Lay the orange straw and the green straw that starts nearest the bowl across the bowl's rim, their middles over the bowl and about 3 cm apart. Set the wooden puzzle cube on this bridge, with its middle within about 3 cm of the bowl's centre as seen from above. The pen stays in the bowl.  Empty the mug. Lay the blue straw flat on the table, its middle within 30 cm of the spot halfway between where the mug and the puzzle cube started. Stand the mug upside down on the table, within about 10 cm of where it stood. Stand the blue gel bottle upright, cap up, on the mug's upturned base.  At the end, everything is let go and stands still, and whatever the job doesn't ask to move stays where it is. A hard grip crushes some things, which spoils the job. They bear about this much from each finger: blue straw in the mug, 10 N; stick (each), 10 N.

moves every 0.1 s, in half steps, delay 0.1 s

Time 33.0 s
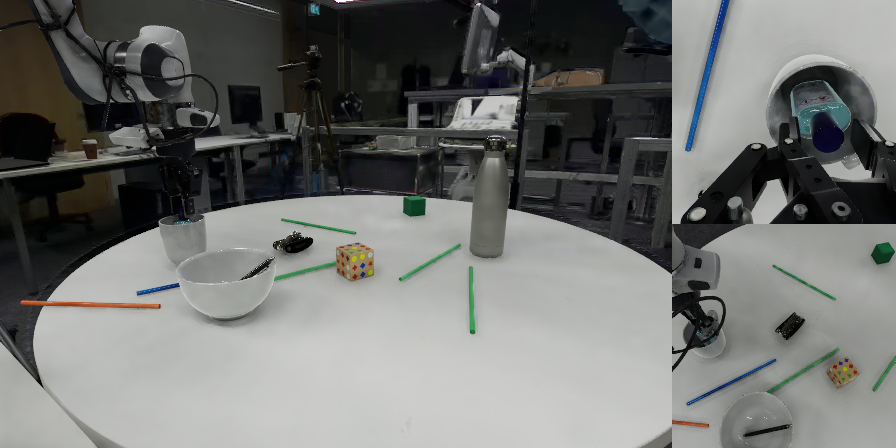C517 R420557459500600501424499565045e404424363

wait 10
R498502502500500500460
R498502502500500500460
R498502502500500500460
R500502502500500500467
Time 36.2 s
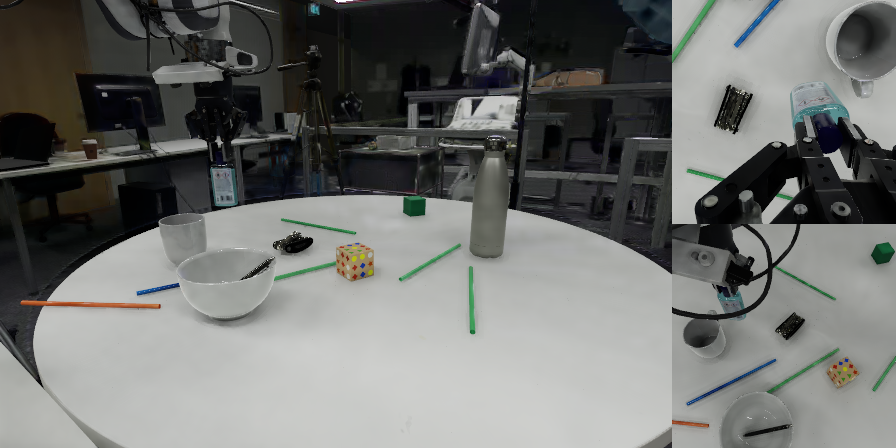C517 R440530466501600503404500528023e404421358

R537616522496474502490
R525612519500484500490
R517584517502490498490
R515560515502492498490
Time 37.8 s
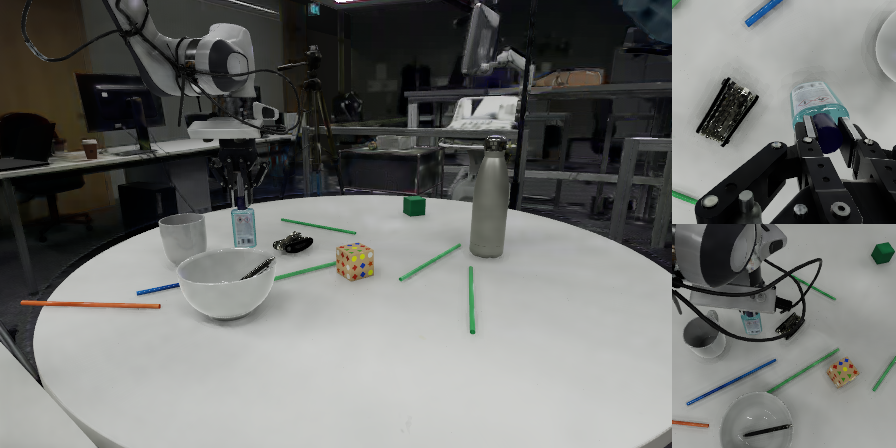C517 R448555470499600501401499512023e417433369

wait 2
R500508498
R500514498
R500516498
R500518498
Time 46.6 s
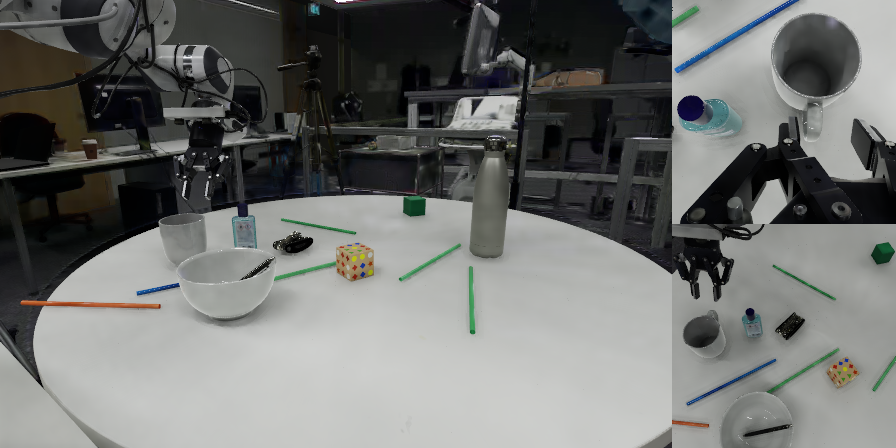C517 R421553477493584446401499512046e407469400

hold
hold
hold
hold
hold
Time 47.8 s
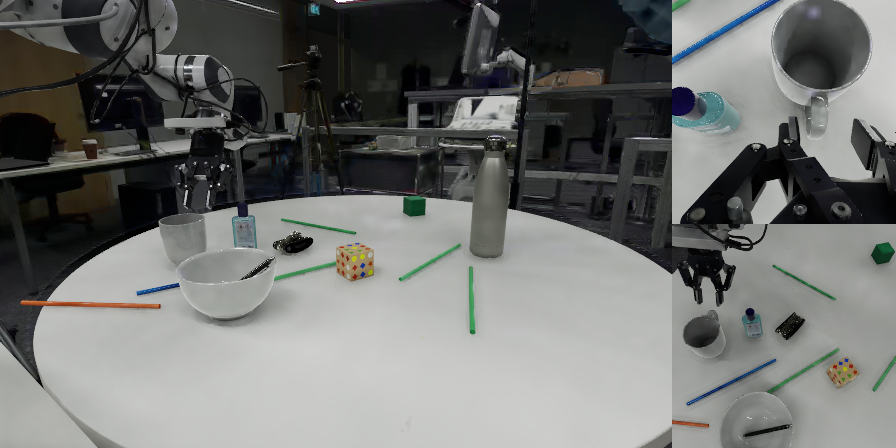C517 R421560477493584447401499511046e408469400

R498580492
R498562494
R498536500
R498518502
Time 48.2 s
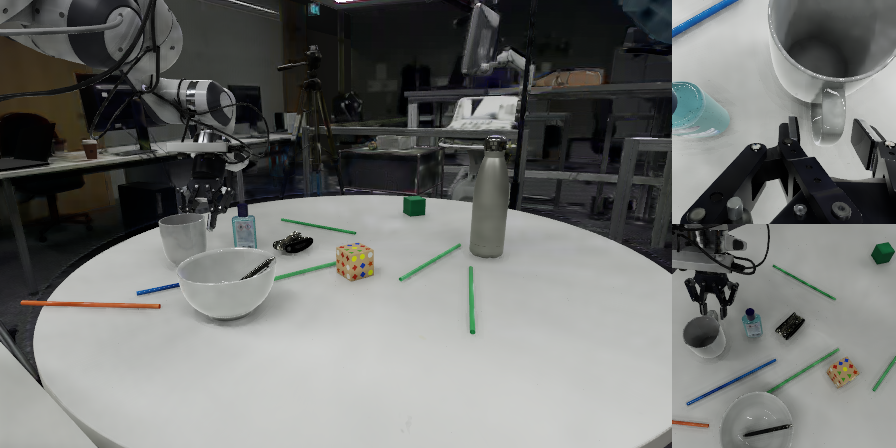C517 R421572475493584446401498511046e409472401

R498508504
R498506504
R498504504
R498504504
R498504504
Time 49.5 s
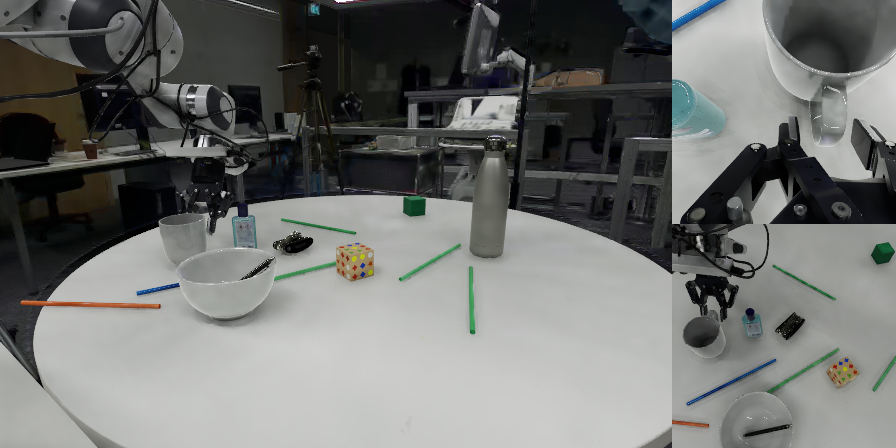C517 R420574475493584446401499512046e409473401

hold
hold
hold
R500500498500500500460
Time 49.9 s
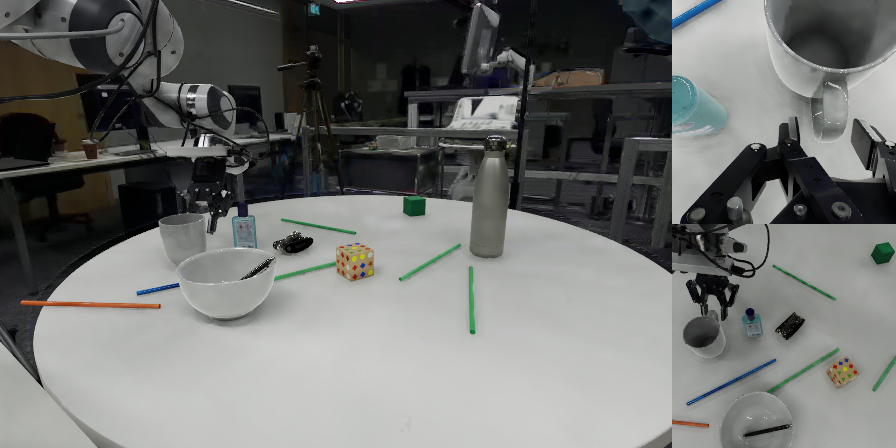C517 R421573475493584447401499512046e409474401

R500498498500500500460
R500498498500500500460
R500498498500500500466
R500498498500500500476
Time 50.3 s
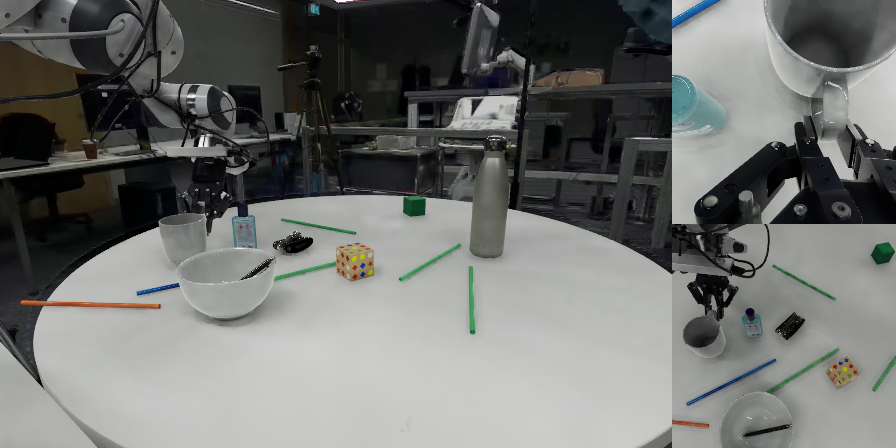C517 R421574475493584447401499512024e409474401

R500498498500500500486
R500498498500500500486
R500498498500500500486
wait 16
R498484502
R496472504
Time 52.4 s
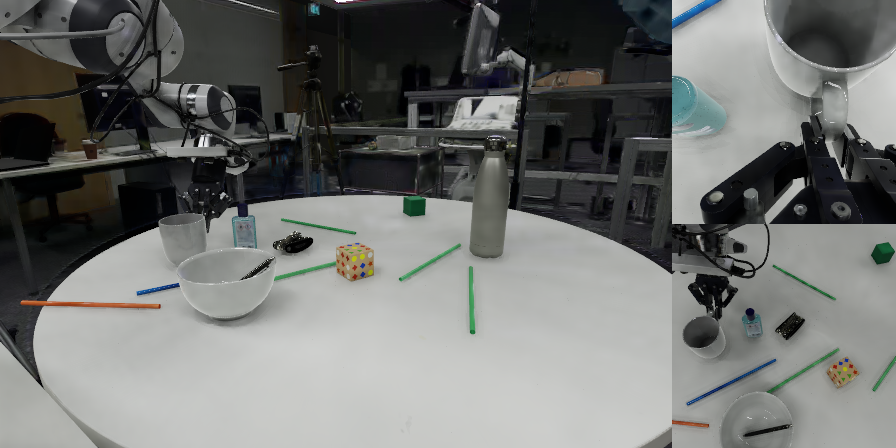C517 R421574475492584447401499512014e409473401

R494440506
R494412504
R496390498498502498490
R496378492498504496490
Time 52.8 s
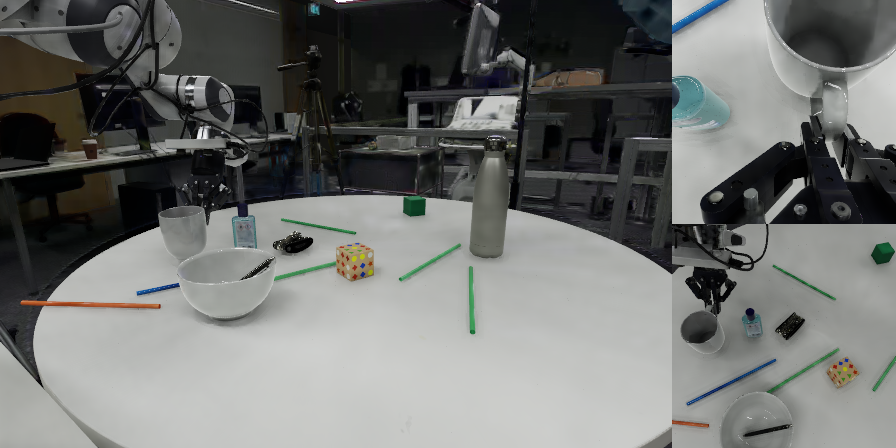C517 R421568477493585448401499512014e409470400

R495396484503510486490
R495416478507516476490
R497448468514524461490
R500472462522530449490
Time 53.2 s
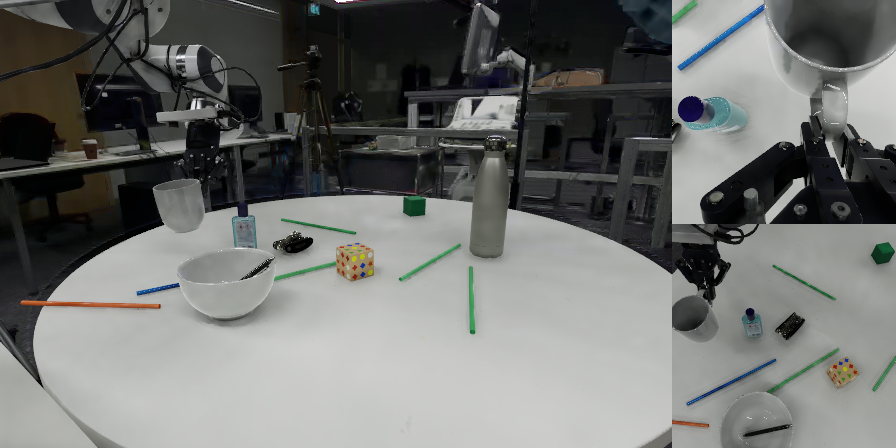C517 R421553478498588452402508517014e407460397

R508486454527534437490
R514490447531538429490
R516486445533540424490
R514482447535540422490
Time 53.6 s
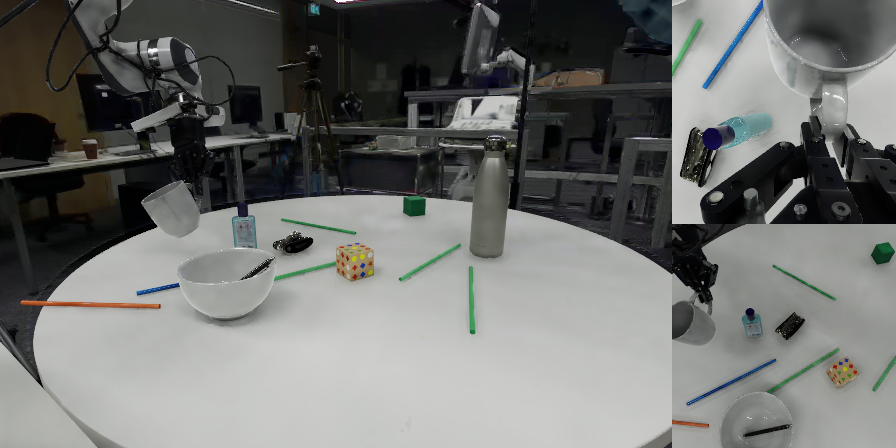C517 R421553475518591463413532538014e402445389

R514478453537540422490
R512476459537540422490
R514476465539540424490
R515478473539538424490
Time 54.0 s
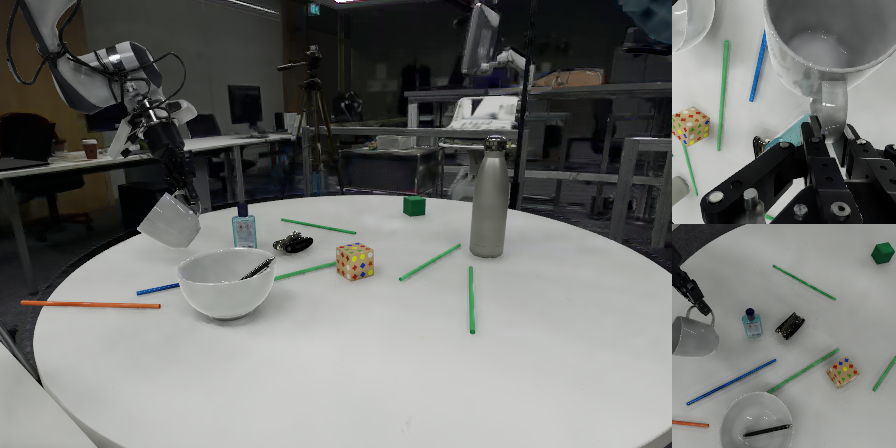C517 R423553467547584471442553562014e393436383

R515478479539538424490
R515476481539538424490
R515472481537540422490
R515472485537542420490
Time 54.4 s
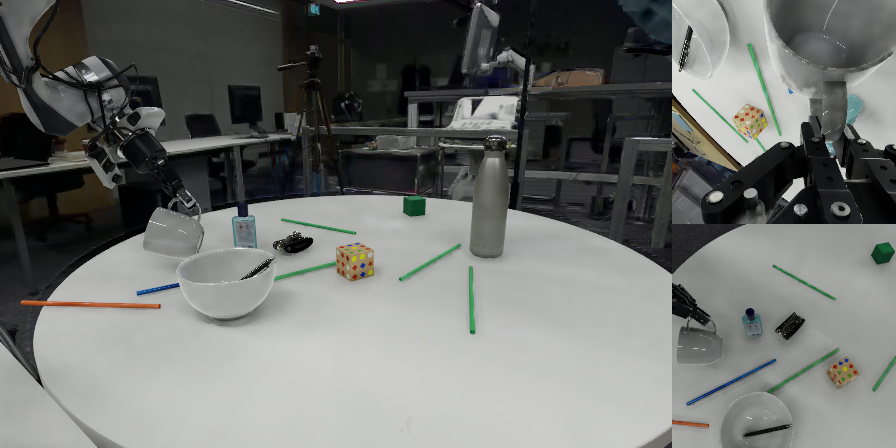C517 R424552461569567474478554581014e385435383

R514476491535542420490
R514480495534542418490
R512482503534542418490
R510482508534542418490
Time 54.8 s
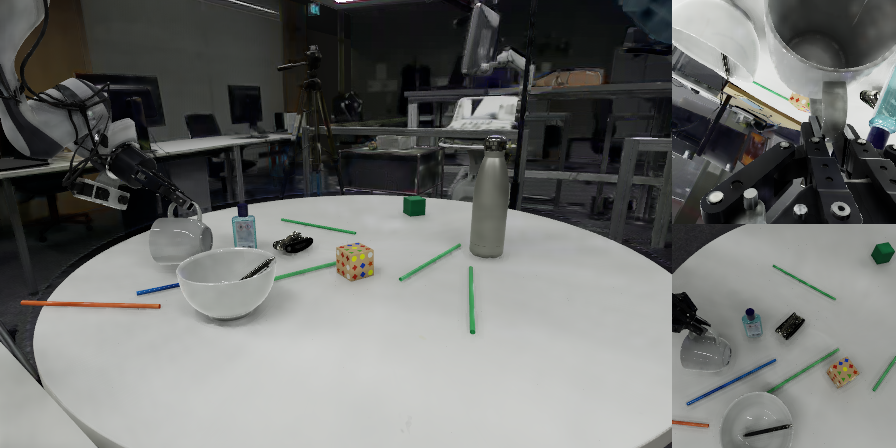C517 R426550453584544467515539591014e378440388

R507484514531538425490
R505484516527536429490
R499484520522530443490
R493486520516526453490
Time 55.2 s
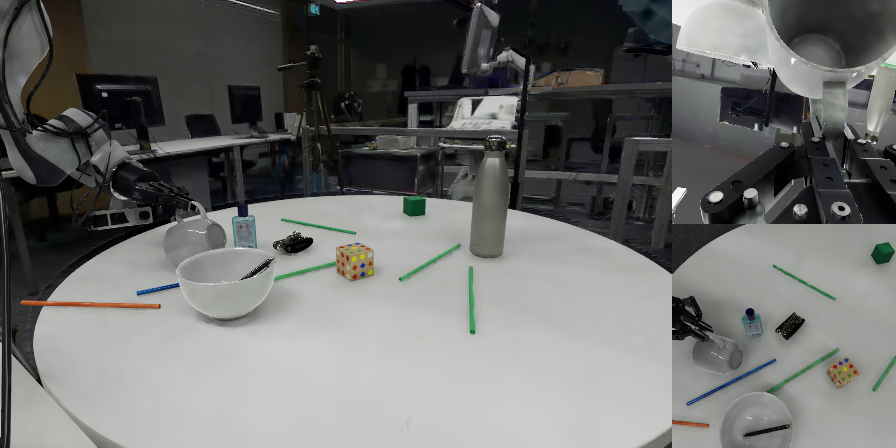C517 R429550450588520457541513590014e373451395

R487486521509518470490
R483484523503512482490
R481482521501508488490
R481482519500508492490
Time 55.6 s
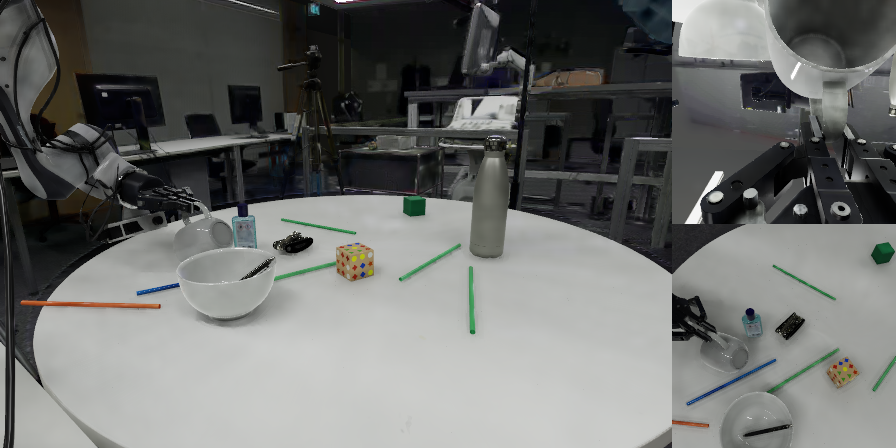C517 R430550450587511452548502588014e371458399

R483482517498508492490
R483484517498506492490
R485486519498504494490
R489490521
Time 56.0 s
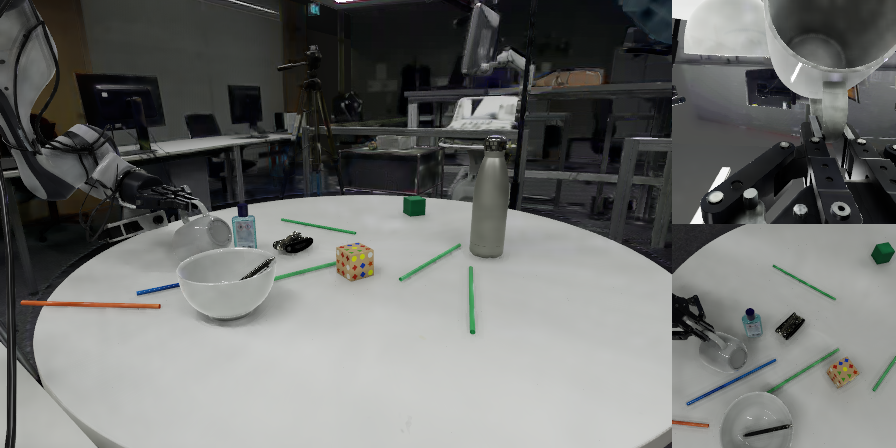C517 R428549450586509450550501587014e370459400

R493490520
R499490516
R502492510
R504496504
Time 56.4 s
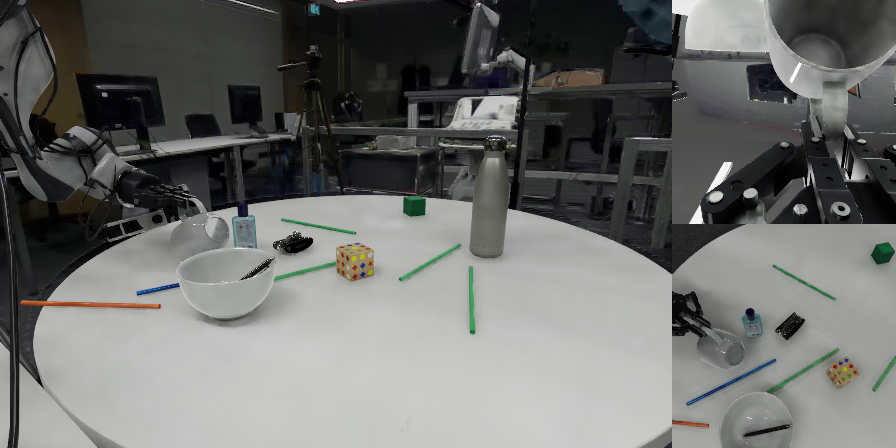C517 R427548452586507450551501586014e368462401

hold
R502502496
R502502496
R502502496
R500514496
R500528496
R488534505502500506490
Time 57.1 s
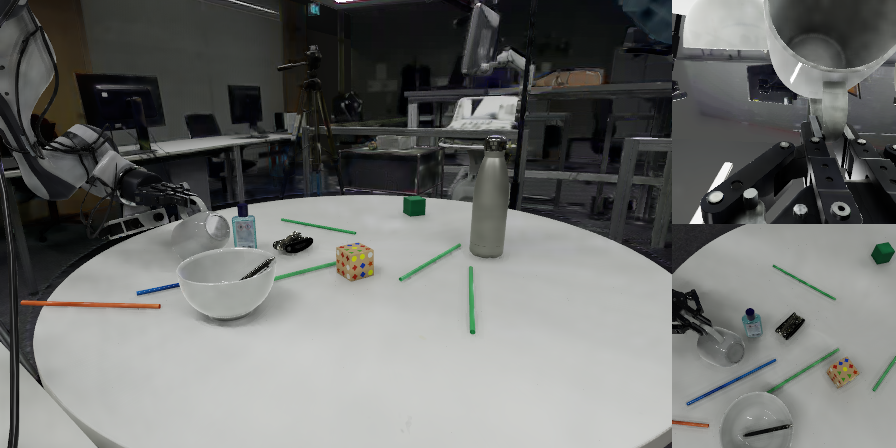C517 R427548452586507449551501586014e368462401

R477538513506500508490
R465536526511498512490
R459534534513498513490
R451542534513498517490
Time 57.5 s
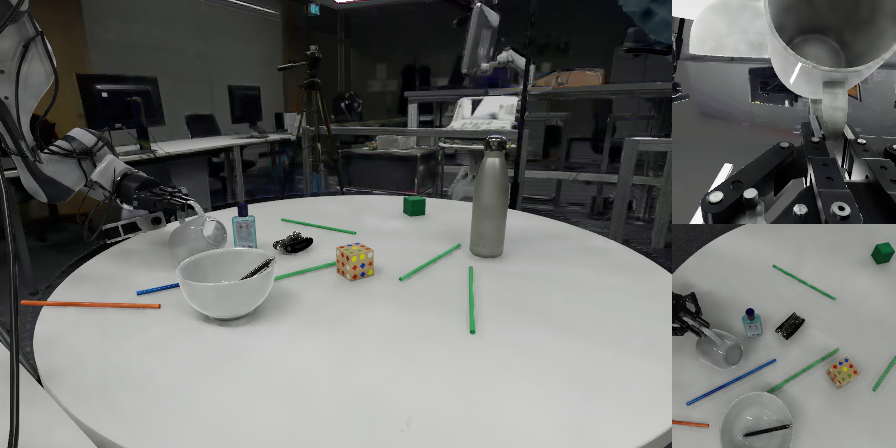C517 R425550453585509449551502586014e368464401

R449550534513498519490
R449558534513498519490
R447568534513498521490e482528507
R449576534513498521490e482532509
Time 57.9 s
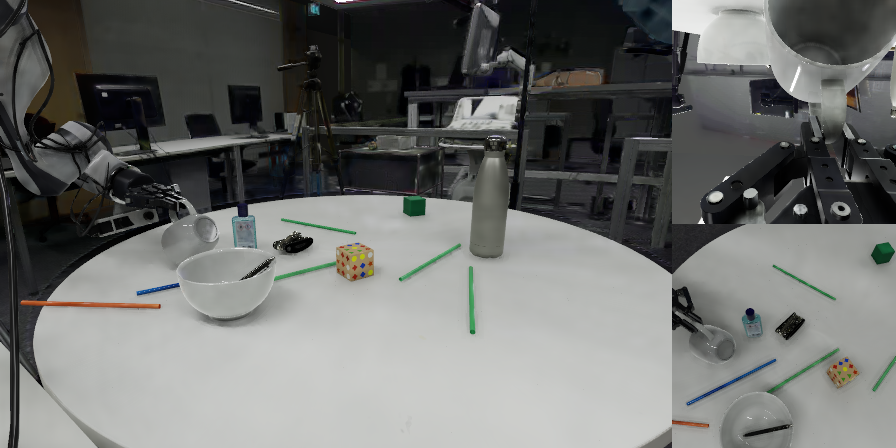C517 R420551456585515449552501586014e367464401

R450584536513498523490
R454592536513496523490
R460598536515496523490
R463606534515496525490
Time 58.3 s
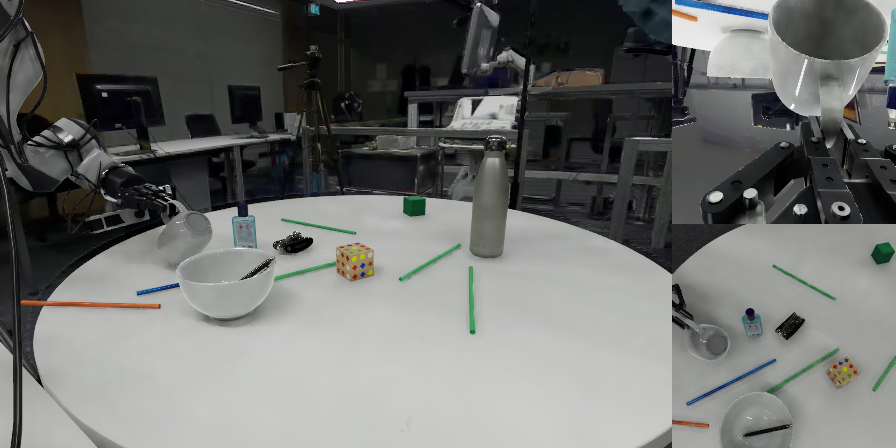C517 R414553459584520449552501585014e365465401

R465612530515498525490
R471612525513498523490
R477602521513500521490
R481588519513500517490
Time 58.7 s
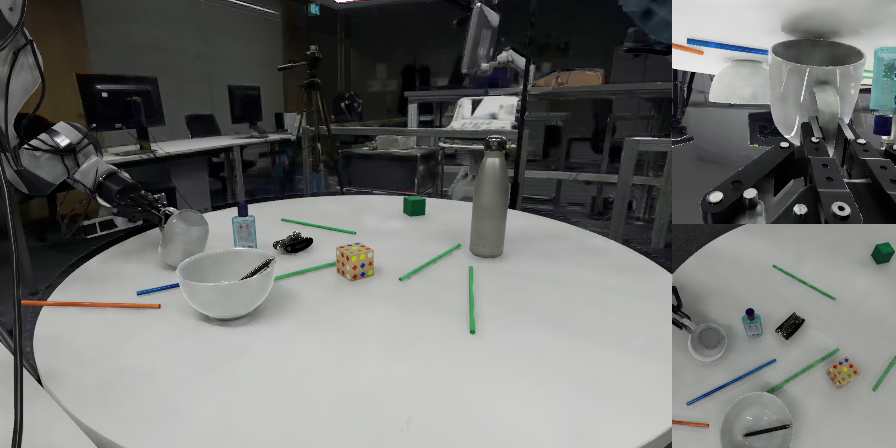C517 R409560462583529451551501586014e364468402

R485574517513502517490e498524506
R487566517513502515490e498518506
R489556517513502513490
R489552517513500511490
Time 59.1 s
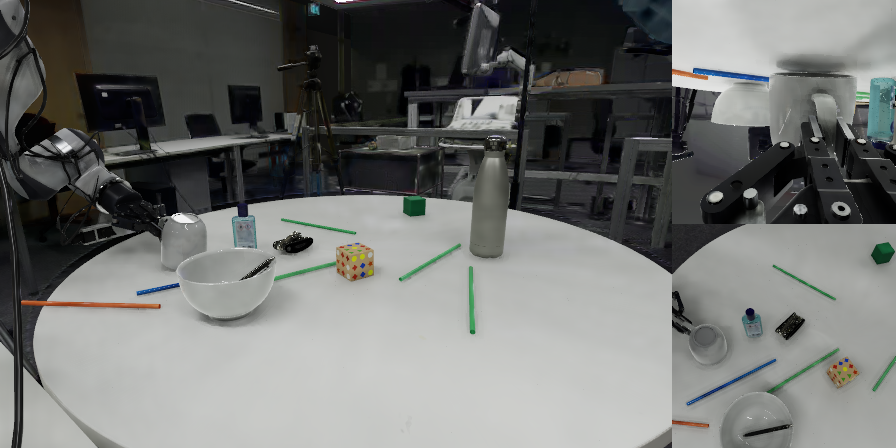C517 R407568463580535451551503586014e364471403

R489552517510498510490
R489552517510498510490
R491546514510498508490
R491540514510500508490
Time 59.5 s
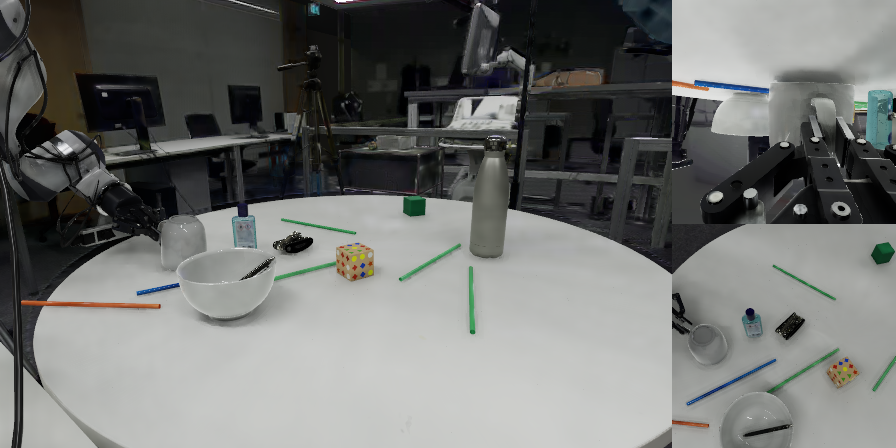C517 R406570464579537452551503586014e364472403

R493534512510500506490
R493530512510500506490
R493530512510500506490
R493530512510500506490
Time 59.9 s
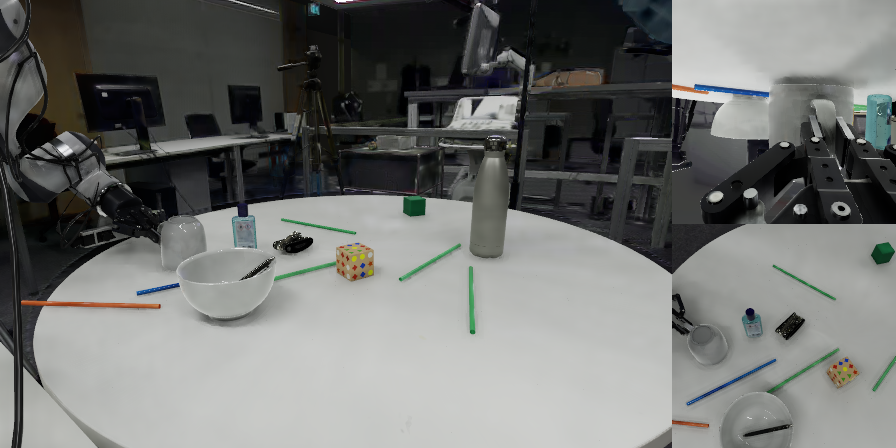C517 R406572464579538452551503586014e364472403

R494526510508500504490
R498518508506500502490
R498512506
R498512506
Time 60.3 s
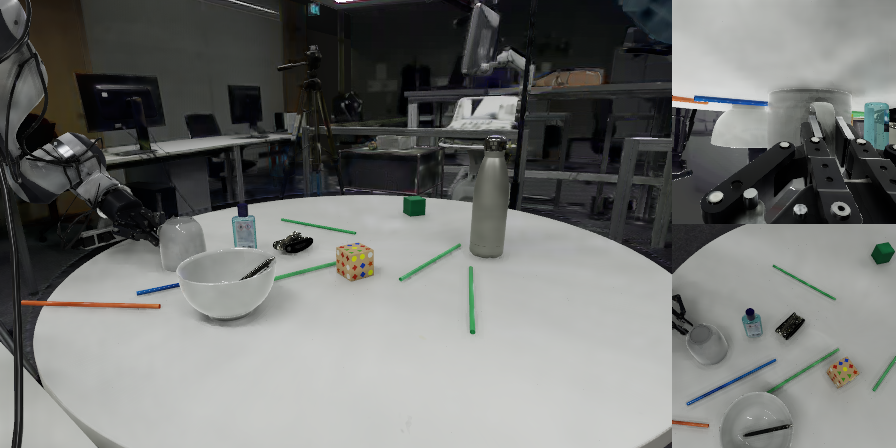C517 R405574465578541453551501586014e364473404

R498512504
R498512504
R498512504
R498506504502498502528
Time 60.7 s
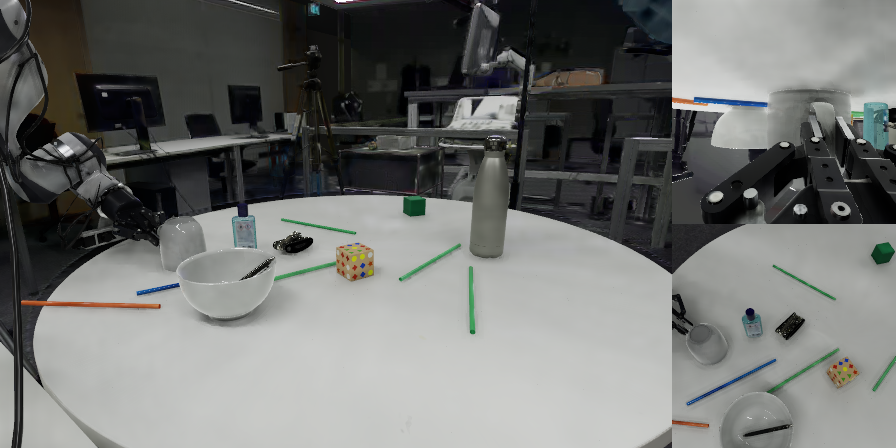C517 R405574465578541453551501586014e364473404

R498502504502498502528
R498500502500498502528
R502490494498500498518
R504486492496502498510
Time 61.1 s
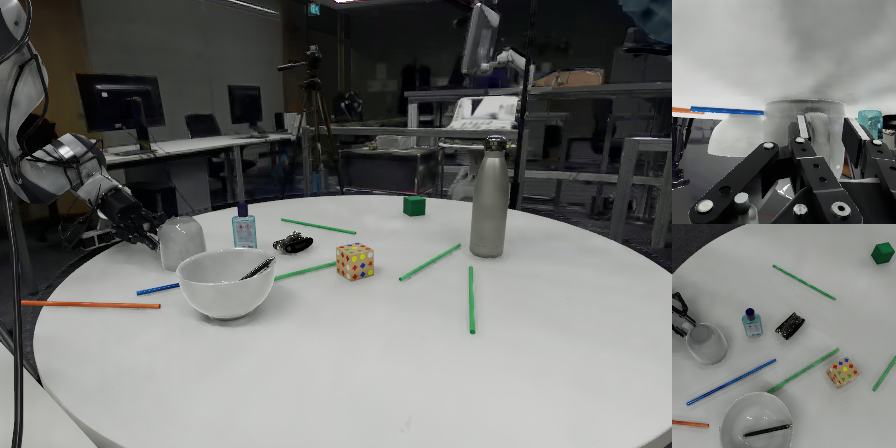C517 R405576466578543455550500587037e364473404

R504484492
R504484492
R506484492
R504484492
R504484492
R502484492
R502486494
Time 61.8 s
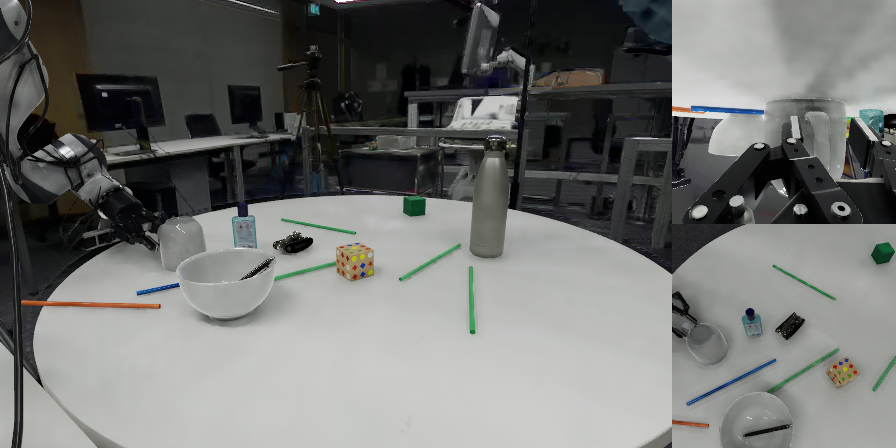C517 R405576466578543454551500586042e364473404

R500490496
R500492498
R498494500
R498496500
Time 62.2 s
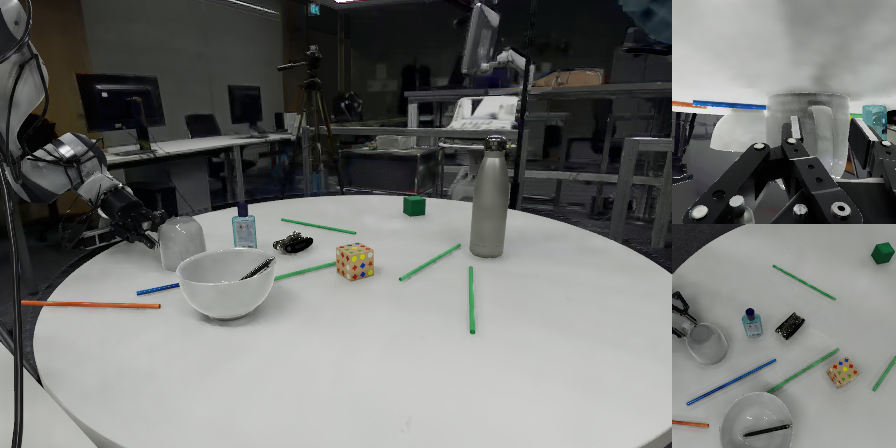C517 R405574465578542453551500586042e364473404

hold
hold
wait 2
R490494504
R480484509
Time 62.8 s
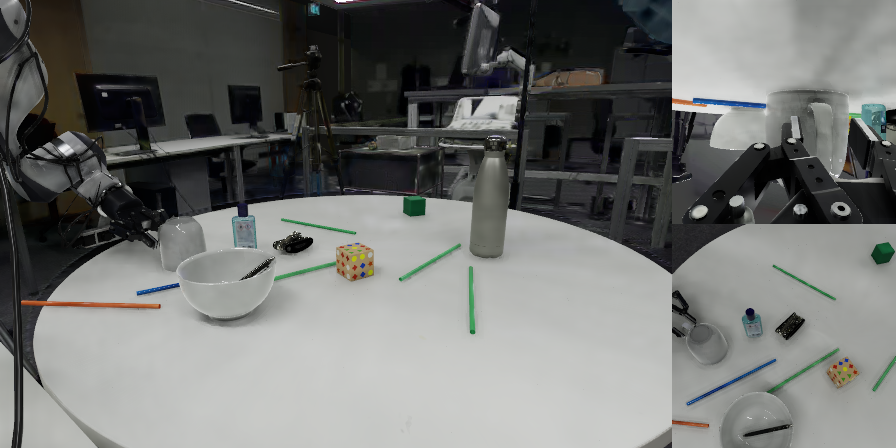C517 R405574465578542453551501586042e364473404

R465466522
R449452532
R455428528
R465414520
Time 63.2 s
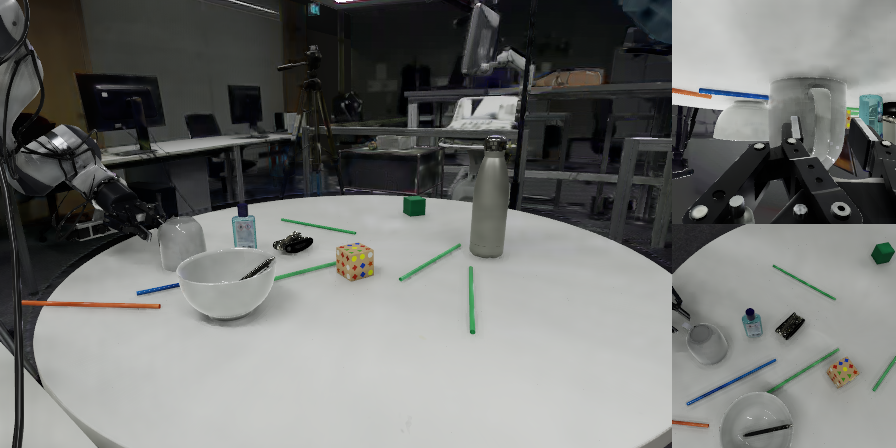C517 R401569468578542453551501586042e363472403

R479416489505496512491
R490424460509492524491
R496438412514484541493
R498452374521478559500
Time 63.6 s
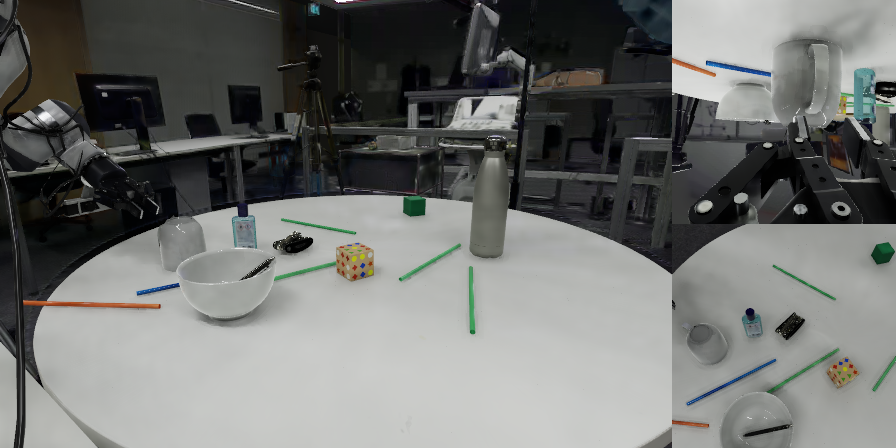C517 R397558469578544455550501587033e362465401

R501458340523474571500e579248304
R503466298521472577500e588258264
R507488245514470579500e586288232
R509520205508468580500e579324208
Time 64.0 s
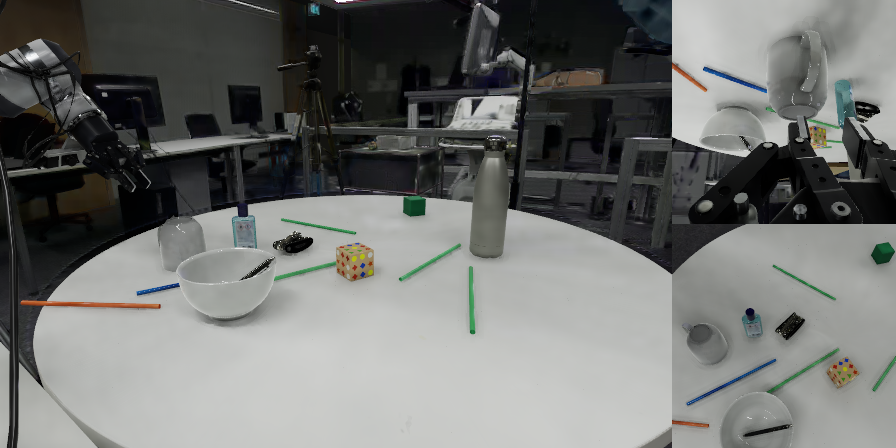C517 R395542467563574476538498593033e371434380

R506554181508464584500e571364195
R504572172510462586500e560400187
R500606180510464584500e550436222
R494636190512468580500e548464268
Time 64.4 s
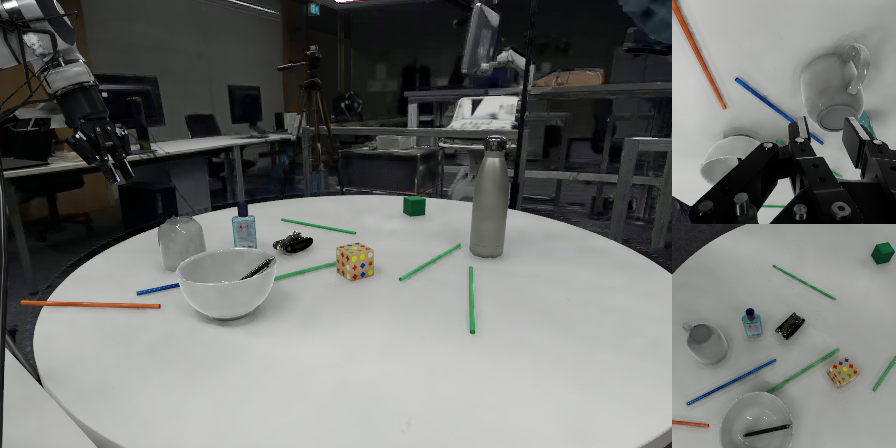C517 R396537447536593493522499597033e381416351

R490676228507476564500
R478696279502484546500
R474670373505490528500
R484634453507496516500
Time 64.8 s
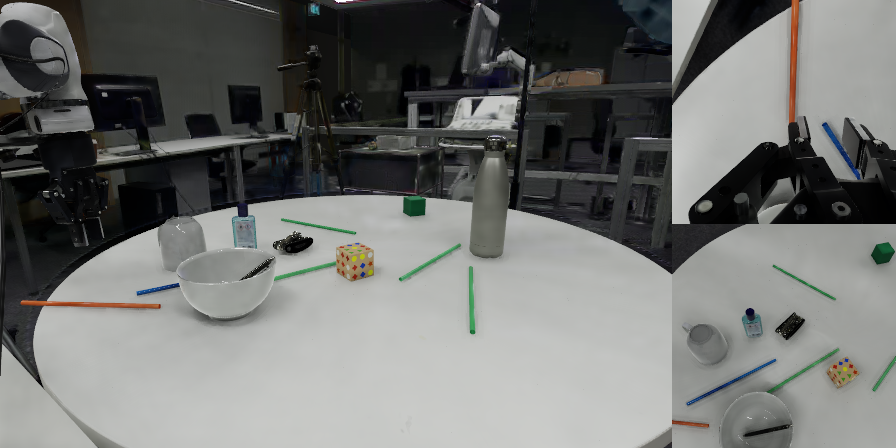C517 R396559411505600498509501600033e386412331

R496600498506500506500
R507584514
R513558515
R515534517
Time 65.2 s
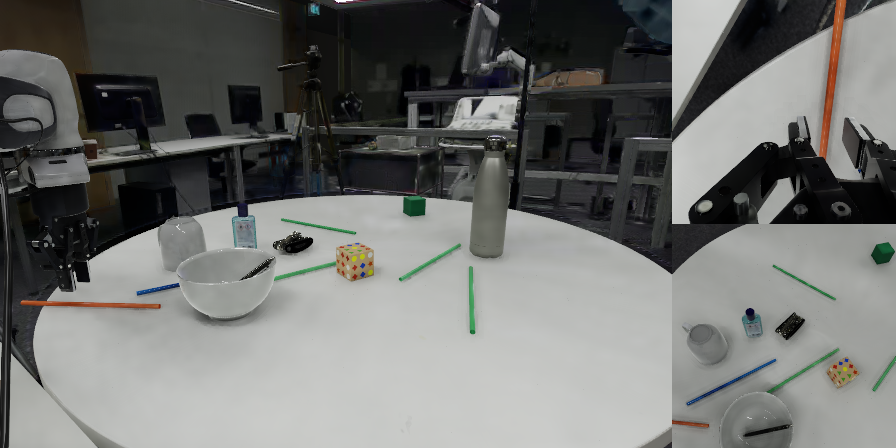C517 R393573406499600500507500600033e385414344

R513516521
R511506522
R509504522
R509504518
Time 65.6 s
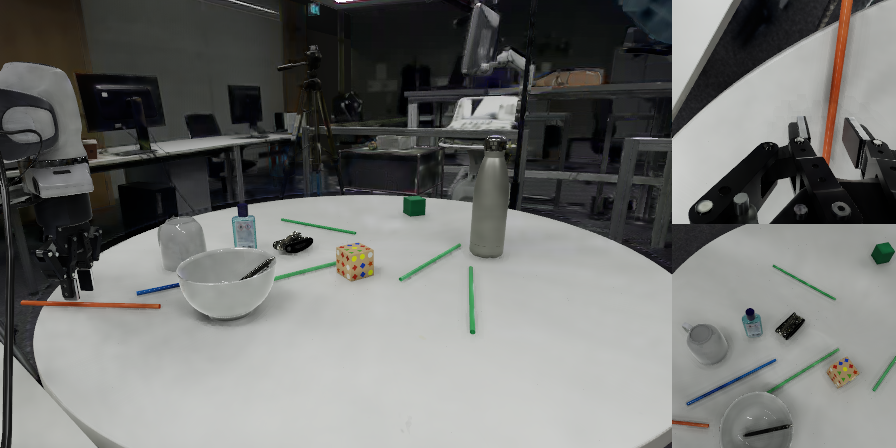C517 R394576406500600499507501600033e384415349

R509504514
R508504508
R506504504
R504502502
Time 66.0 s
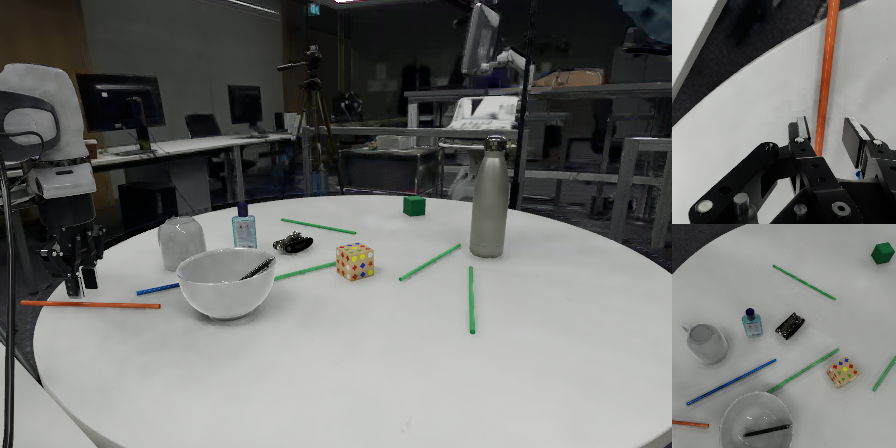C517 R394576408501600501508499600033e383416351

hold
hold
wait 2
R498504500
R498510500
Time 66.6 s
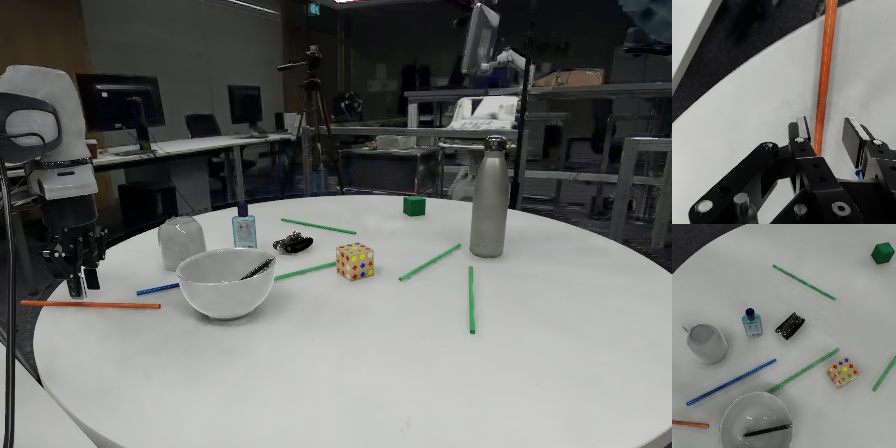C517 R395577408501600501509499600033e383416352

R498514500
R496520500
R496522500
R498522502
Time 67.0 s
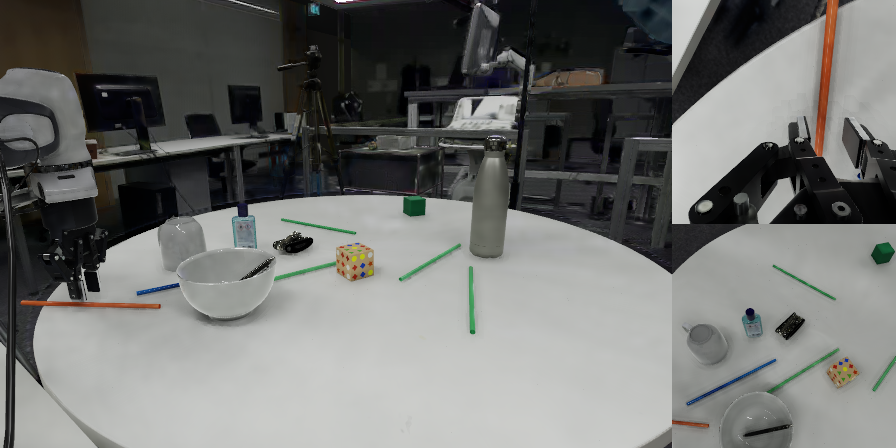C517 R395578408501600501509498600033e383417353

R502522502
R504522502
R506520502
R504514502
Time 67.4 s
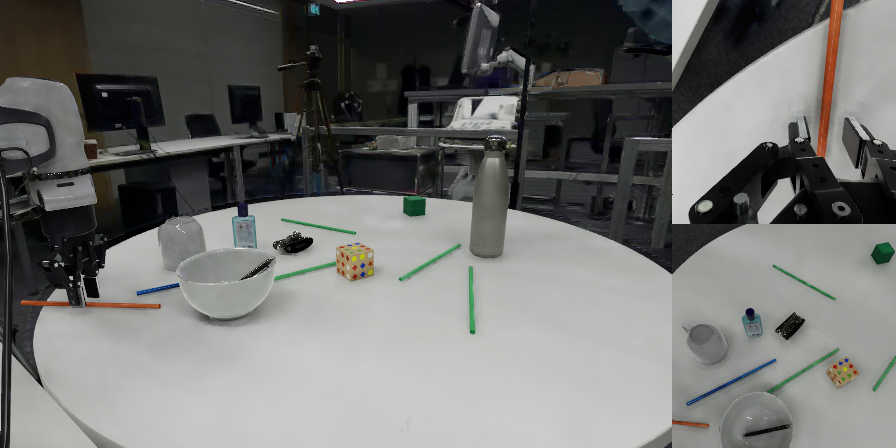C517 R394581408501600501509499600033e381418358

R504510502
R502504502
hold
R502500502500500502475
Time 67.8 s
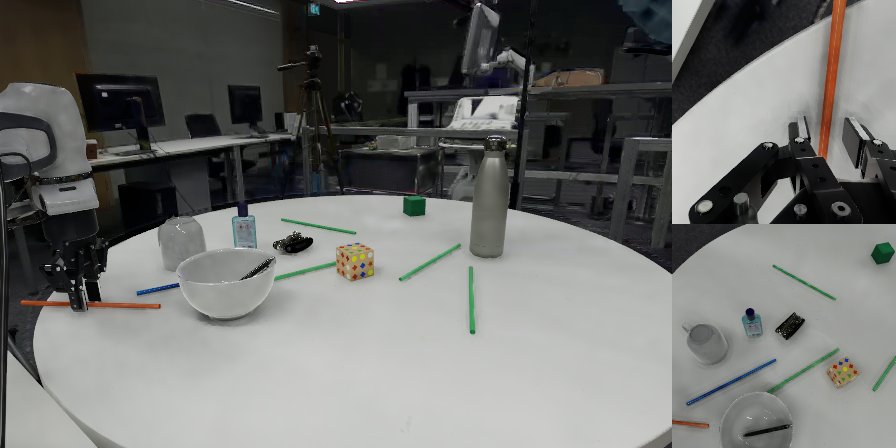C517 R394582408501600501508499600033e381419360

R502500500500500502475
R502500500500500502478
R502500500500500500488
hold
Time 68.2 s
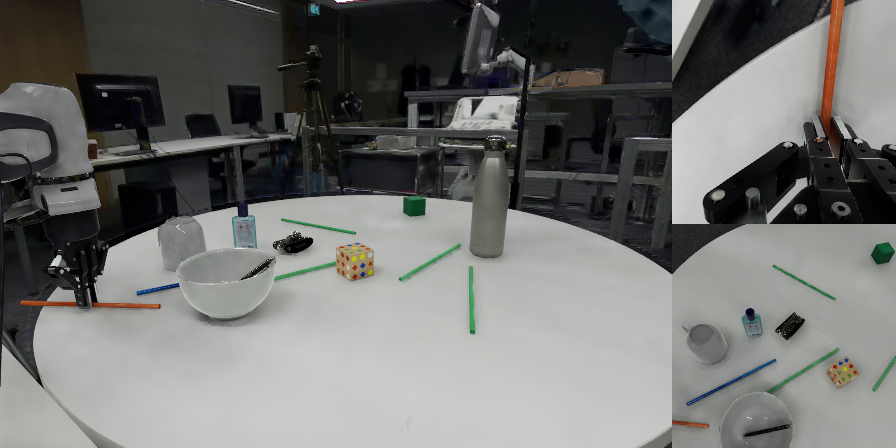C517 R395582408501600501508499600009e382419360

hold
hold
R498484500
R498468500
R500434498498498500500
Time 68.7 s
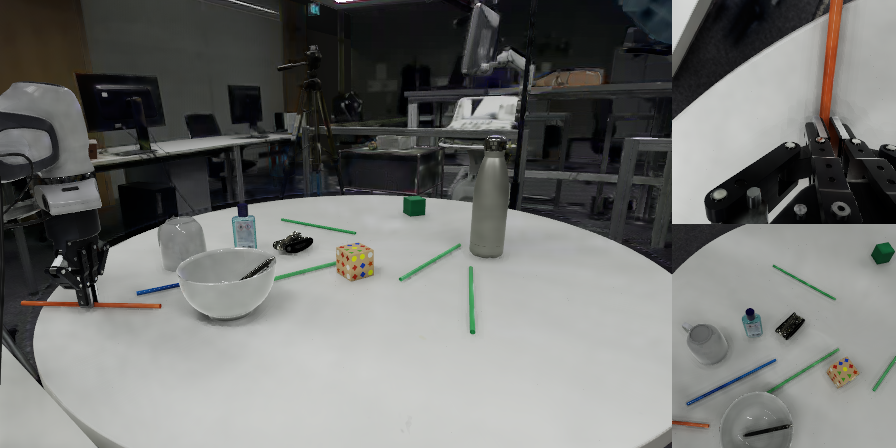C517 R395582408501600501508499600008e383419359

R496404494498496502500
R509372488498482504500
R523350481500468506500
R549364474500446506500
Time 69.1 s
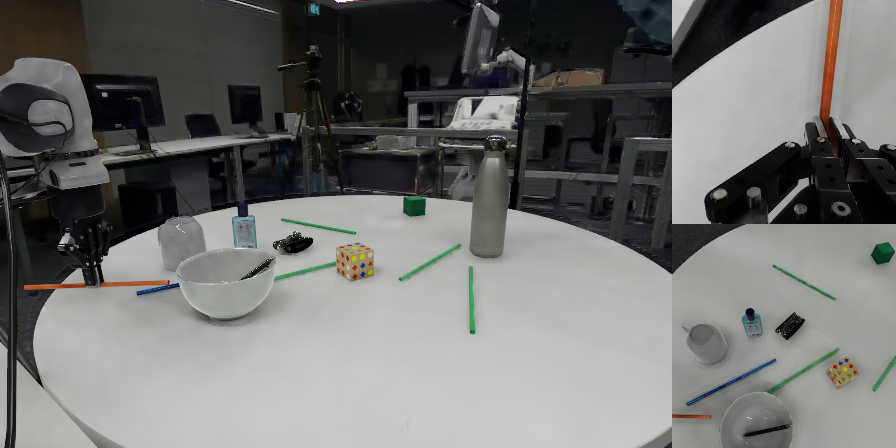C517 R399572410503600500500500600008e386415346

R571386471500428506500
R587424466500414506500
R595454468498406504500
R599474470498402502500
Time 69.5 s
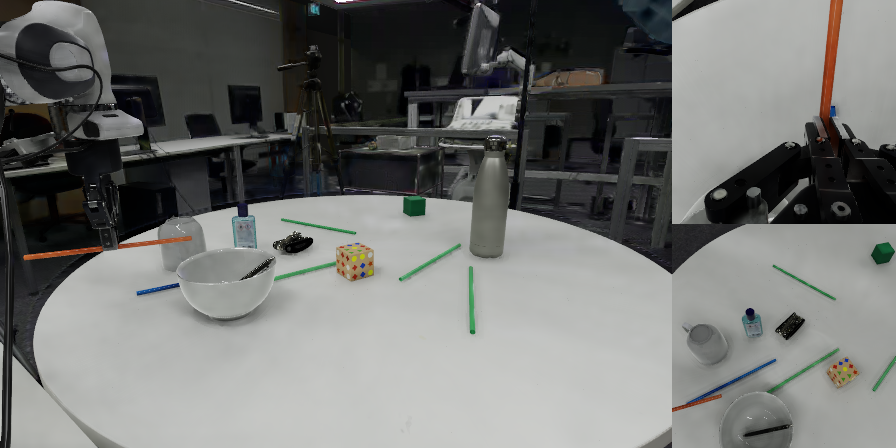C517 R410557409501600502464498593008e393413324

R601482474496400500500
R601486478496400500500e521504487
R599486480496398500500e522504495
R599488482494398500500
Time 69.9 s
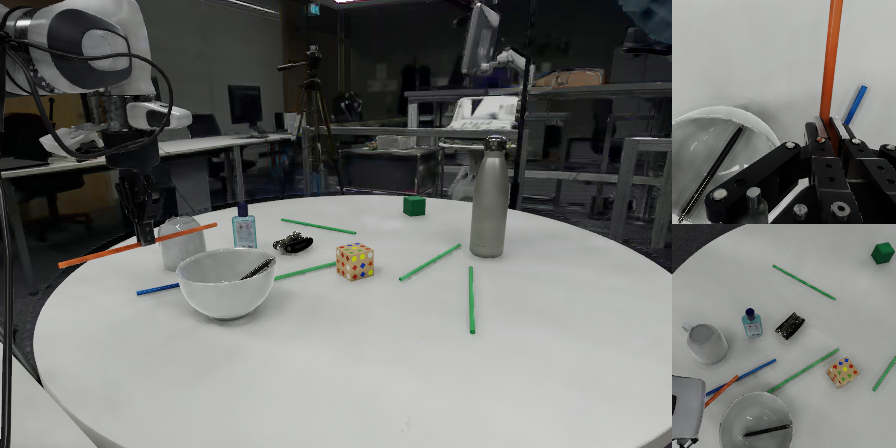C517 R426554406500600503423498564008e397414320

R603490481494398498500
R599492484494402498500
R596494488494406498500
R578502489492418498500
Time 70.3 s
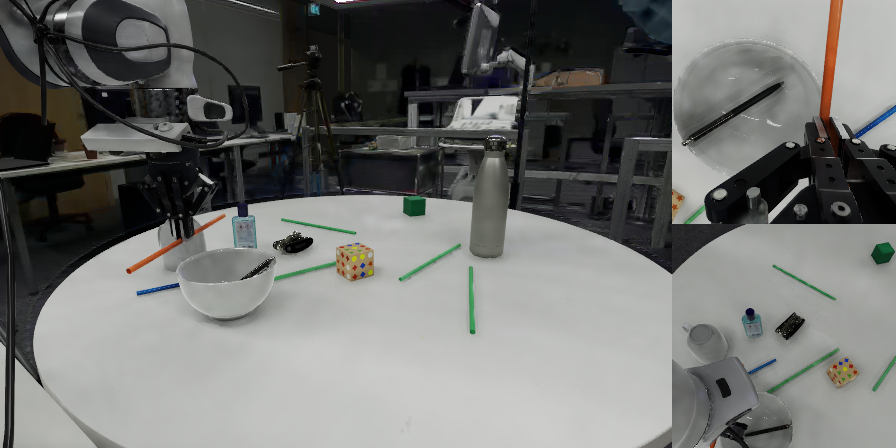C517 R441552404499600504402498519008e400414320

R564508491492432498500
R540526494492454500500
R522540497492470500500
R510534502494484500500
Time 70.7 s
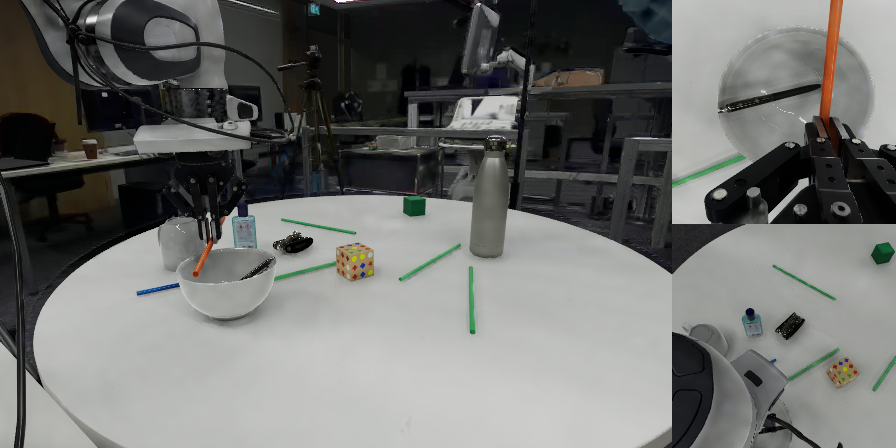C517 R451553402499600503401500488008e402415323

R506522504496492498500
R506512506498496496500
R504504506
R502502506
